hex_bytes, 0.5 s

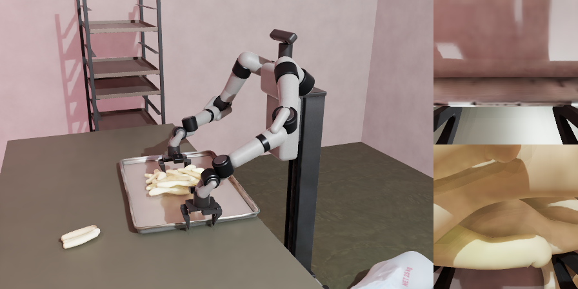R -181 805 1804, 5 98 -20, -96 -1 -28, 90. L -57 813 1402, -4 99 15, 96 -1 29, 90. Camera 836, 0 34 94, 100 0 0

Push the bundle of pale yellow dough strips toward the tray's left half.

9F781087F7F28137FF01F7FD80380180080080001E
